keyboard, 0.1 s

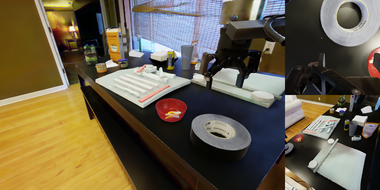R 234 182 380, 0 100 0, -100 0 3, 83. Camera 337, -3 46 89, 100 6 0

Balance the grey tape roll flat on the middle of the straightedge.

> a9 f1 s6 e1 x1
